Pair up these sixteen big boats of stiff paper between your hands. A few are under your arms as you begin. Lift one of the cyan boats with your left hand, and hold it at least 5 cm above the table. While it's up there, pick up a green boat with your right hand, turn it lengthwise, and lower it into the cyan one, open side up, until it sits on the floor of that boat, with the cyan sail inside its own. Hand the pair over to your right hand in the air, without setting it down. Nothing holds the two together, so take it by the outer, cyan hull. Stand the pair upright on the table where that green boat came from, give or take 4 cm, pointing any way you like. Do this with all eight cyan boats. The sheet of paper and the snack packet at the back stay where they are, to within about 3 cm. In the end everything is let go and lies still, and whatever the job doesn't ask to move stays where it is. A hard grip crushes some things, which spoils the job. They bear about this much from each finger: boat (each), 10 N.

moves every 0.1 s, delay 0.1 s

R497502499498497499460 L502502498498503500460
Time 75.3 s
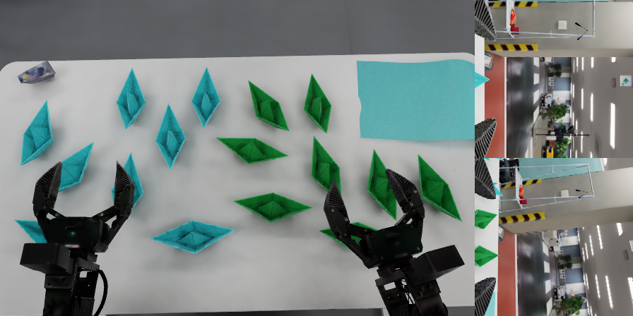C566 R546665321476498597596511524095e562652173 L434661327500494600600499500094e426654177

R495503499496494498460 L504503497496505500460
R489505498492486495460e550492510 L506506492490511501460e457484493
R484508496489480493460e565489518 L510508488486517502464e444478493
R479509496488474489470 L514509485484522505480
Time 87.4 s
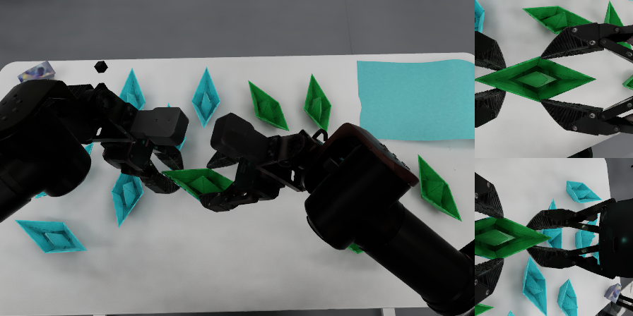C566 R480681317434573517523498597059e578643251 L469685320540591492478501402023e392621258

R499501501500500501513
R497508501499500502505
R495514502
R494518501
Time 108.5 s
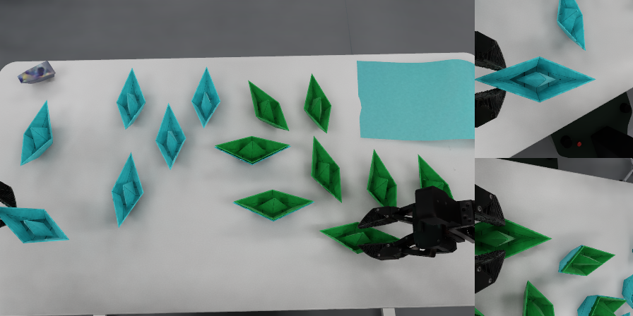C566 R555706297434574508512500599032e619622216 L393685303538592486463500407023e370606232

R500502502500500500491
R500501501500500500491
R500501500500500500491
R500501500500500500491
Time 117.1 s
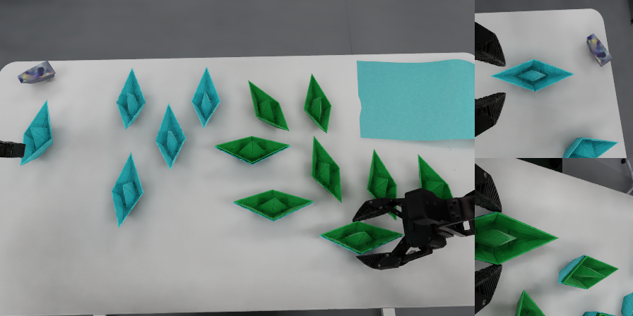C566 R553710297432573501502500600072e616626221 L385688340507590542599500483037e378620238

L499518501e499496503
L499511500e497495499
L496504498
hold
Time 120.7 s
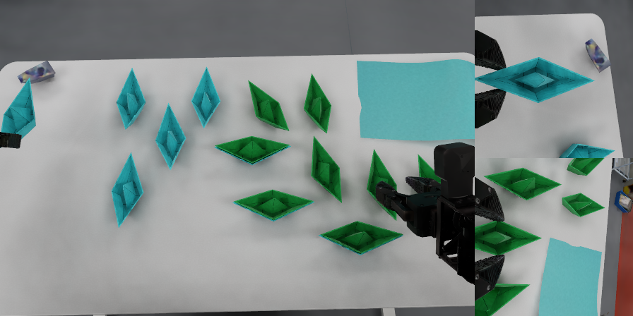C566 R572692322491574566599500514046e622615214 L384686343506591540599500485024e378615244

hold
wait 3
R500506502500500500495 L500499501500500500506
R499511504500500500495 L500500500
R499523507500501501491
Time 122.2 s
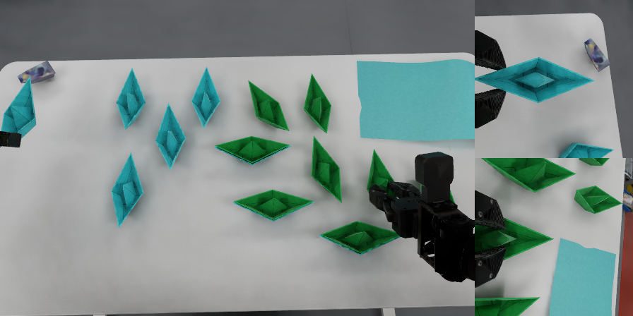C566 R571707325491574566599500514021e616626215 L384685343506591540599500485024e377613244

R501500500500500500492
R500501500500500500495
hold
R500494500 L506500499500503500500
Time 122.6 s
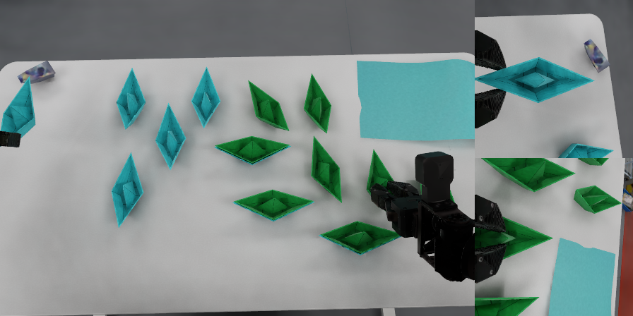C566 R571707326491574567599500514017e617626215 L384685343506591540599500485024e377612244

R501487500 L512500497500506500500
R502468501501500499507 L527500494500515500500
R501455500 L539500491500521500500e494488496
R495440501501498500500 L551501488499527501500
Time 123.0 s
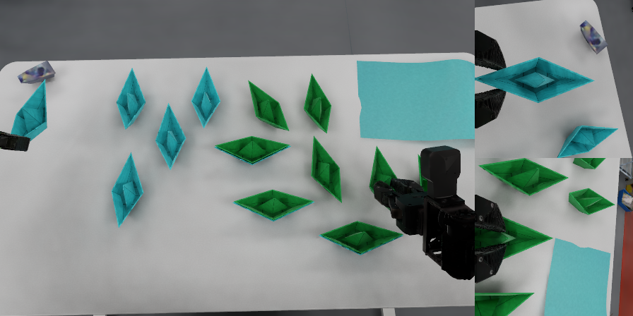C566 R571696325491575566599500513017e619621216 L394685341514591539594500467024e376611243

R490432501501495500500 L557501485499531502500
R475432501502488499500 L562501485500533501500
R461436500503483499500 L561501485500533500500
R445451497503477500500 L560501484500532501500
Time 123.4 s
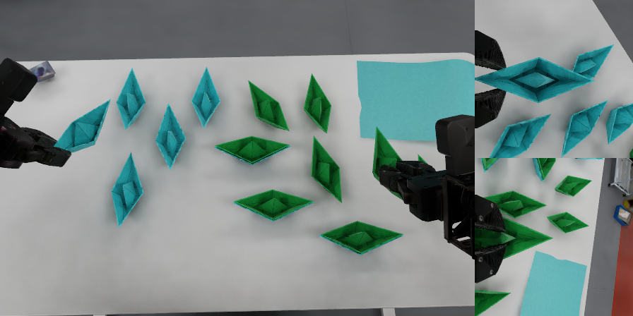C566 R560672323481575563596501528017e622613221 L417685334529591529570500428024e375608244

R435464496502473500500 L561500484500532501500
R429481494501471500500 L563500484500532500500
R429488497503471501500 L561501485500532500500
R429495493501472501500 L561501485500532500500
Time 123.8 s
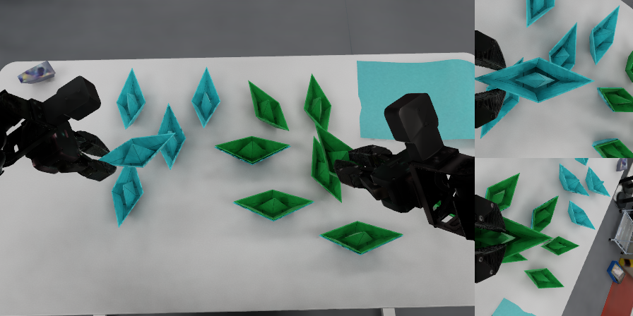C566 R537664321460575553580500560017e616617233 L439685328537592515536501407024e378608249

R429497491500472500500 L560501485500532501500
R429497491501471500500 L553500487500529501500
R430497491501471501500e471492542 L546500489500524500500e521510521
R438499491501475500500e473488538 L530501493500516500500e516509514
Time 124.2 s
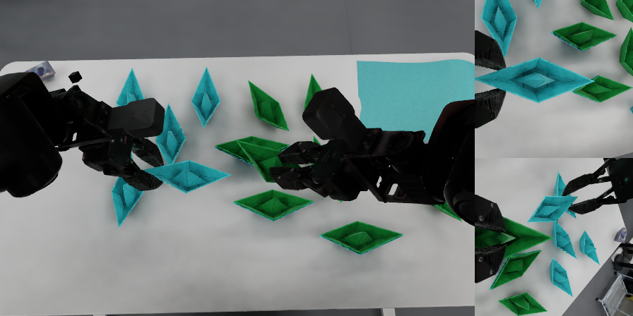C566 R504663317439574529543501590017e604621252 L464684322539592497488501401024e386610258

R448500493501479499500 L520501495499510500500
R463500495500485500500 L507501498500504500500
R476502498500491500500 L503500500
R484507502500497499500
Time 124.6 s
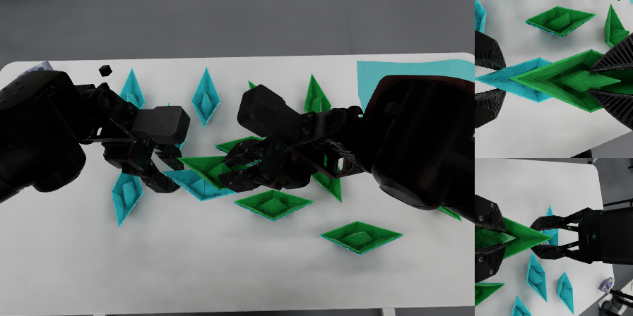C566 R489663316434574515523500597017e596618262 L469685320539592493480501402024e389612261

R485510502
R487516502
R488520502
R492519500
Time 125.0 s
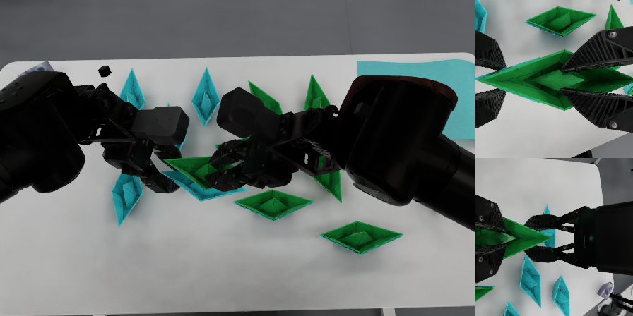C566 R483669317435574515521500598017e591620265 L469685320539592493480501402024e389612261

R495515500
R498508500
R499504499
hold
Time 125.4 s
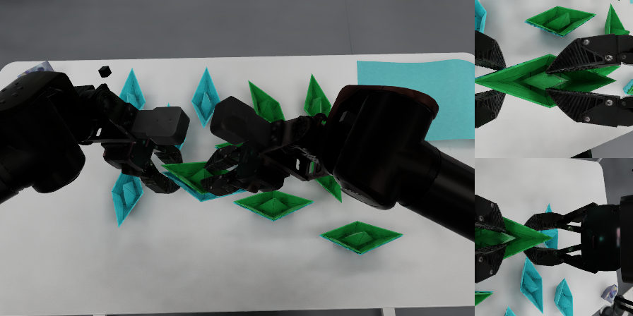C566 R482672317435574514521500598017e589621265 L469685320539592493480501402024e389612261

hold
R499504500
R499507500
R498513500501501501500
R497517501
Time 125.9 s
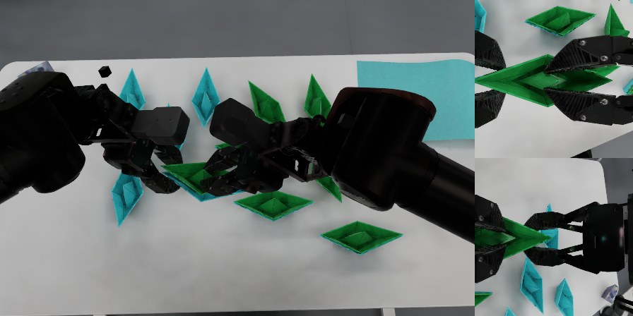C566 R481674317434574515522499598017e589622264 L469685320539592493480501402024e389612261

R499518499
R500514500
R500509499
R500506498
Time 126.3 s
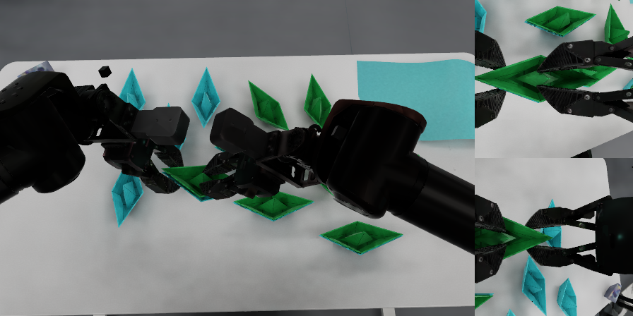C566 R480680318434574516522499597017e589624263 L469685320539592493480501402024e389612261

R500503499
R500502499
R500502499500500501540
R500502499500500501540
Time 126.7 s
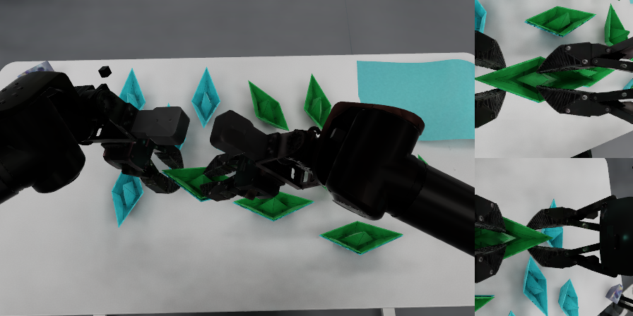C566 R480680318434573516522499597021e589625262 L469685320539592493480501402024e389612261

R501502499499501500540
R500500500500500500534
R499500501501500501523
R499502500500500502513
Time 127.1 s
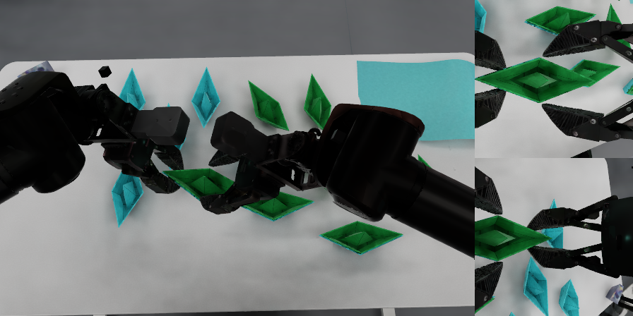C566 R480681318433573516522499597072e589625262 L469685320539592493480501402024e389612261

R497510500500500502505
R495515501
R494519499
R493518500
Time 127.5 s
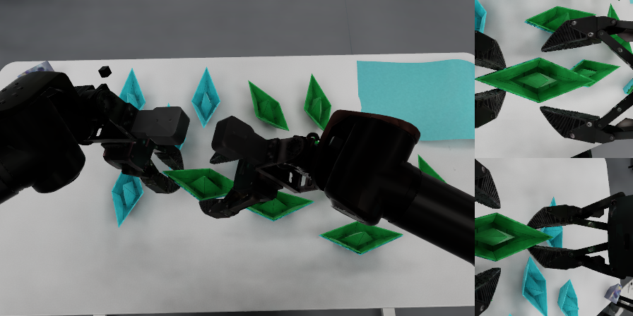C566 R479685318432572517523499597077e589627261 L469685320539592493480501402024e389612261

R496511500499500501495
R498504498499500501495
R500500500500500500491
R500500500500500500491
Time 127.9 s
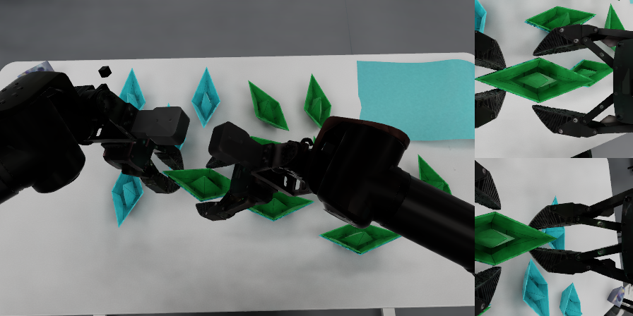C566 R478688318432571516522500597073e587628261 L469685320539592493480501402024e389612261

R500499501500500500492
R499499501500500500495
hold
hold
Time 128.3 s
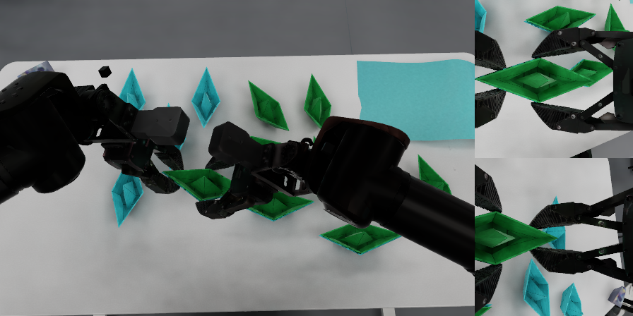C566 R478688318432572516523500597067e587628261 L469685320539592493480501402024e389612261

L493499501500500500514
R499499500501500501507 L487499502500500500514
R507500501500501500500 L474498504499497499511
R516502501500502499500 L467497504499494496505
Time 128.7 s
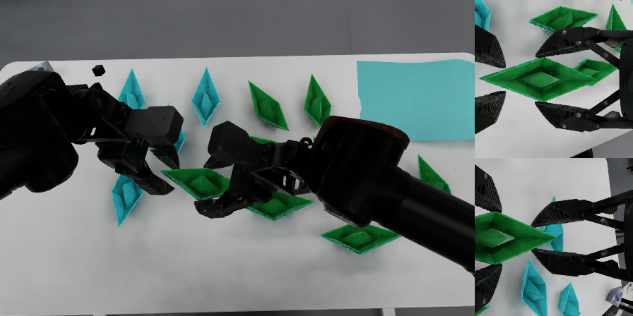C566 R478688318432571516523500597067e589628260 L464684321540591493480501402036e386611258

R532501505500505500500 L471499501499486492500
R545501505500507500500 L481501496499480489500
R561502508500509499500 L487502491500475487500
R567501508500510499500 L488502489501471487500
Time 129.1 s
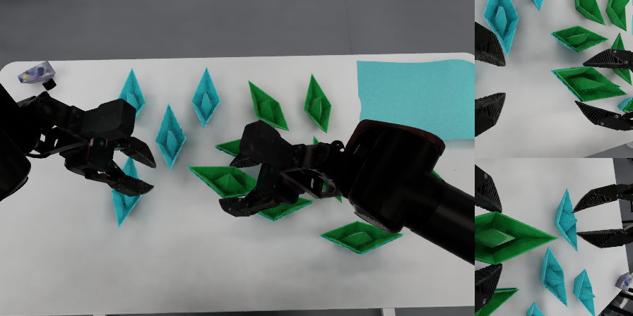C566 R495688320433571522531500595067e599625253 L456683321555583507509502400037e378609246

R572502510500511498500 L487502487501471490500
R571501509500511498500 L487502486502471492500
R571501508500511499500e530484466 L487503486502472495500
R572502508499510499500e526484467 L487504485500472497500
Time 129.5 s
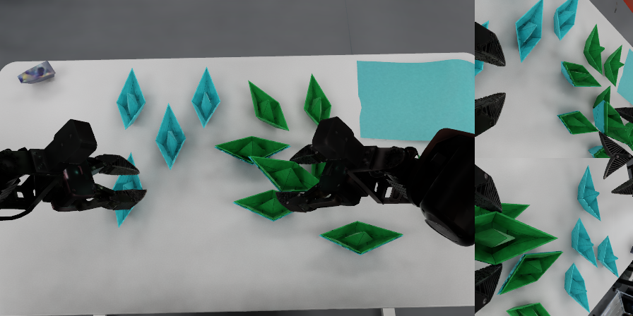C566 R520688323438572530543499590067e612619242 L451684318557576532547502412037e370605233

R572503507499510499500 L490503485499472500500
R573503509499511498500 L489503485497472502500
R570507507499511498500 L490502485495472503500
R567509507499510499500 L489502487493472504500
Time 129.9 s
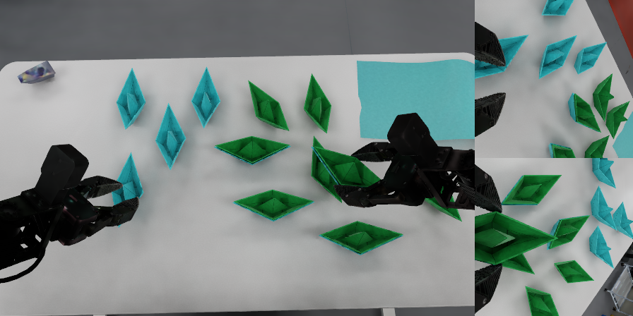C566 R548688326444573538556500583067e620611231 L445685314538577552580501440037e367601226

R553524504499507499500 L491502487490473504500
R541535504499506498500 L492501488488473503500
R520544498498503499500 L493499492488476503500e509526513
R508545497 L494500495488480502500e510525512
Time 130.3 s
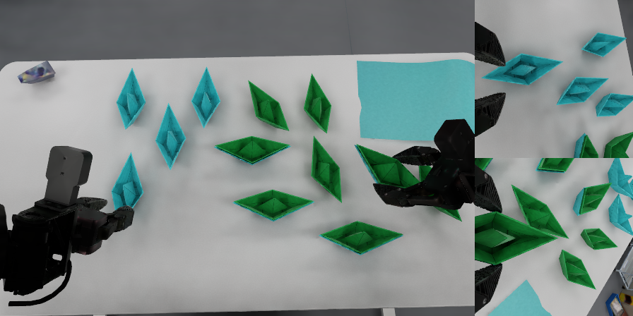C566 R568697328449574543564499577067e622610227 L440686308510587549598501478037e369605229

R500536496 L497509497492487500500
R501527496 L497516500496493500500
R501514498e495512498 L498520498497497500500
R501509497e497508497 L499519498
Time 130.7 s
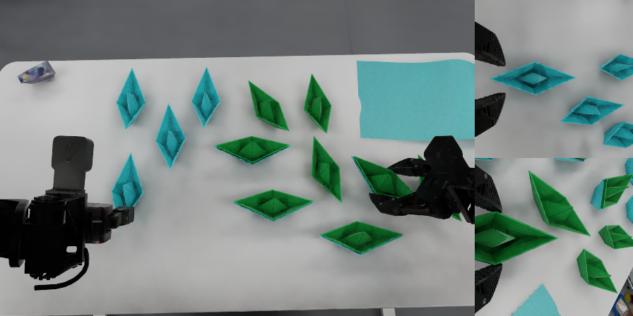C566 R569710327449575543563499577067e619616228 L438690307501591541600501495037e372613232

R500503499500501501514 L500512499
R500502499500501500512 L500505499
R501501500500500500509
hold
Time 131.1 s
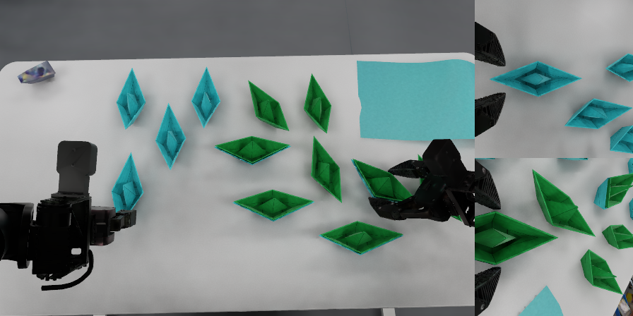C566 R568711327449574543564500577077e618618227 L438693307501592540600501495037e373614232

hold
hold
hold
R500494500 L500506501
R500487500 L500511503
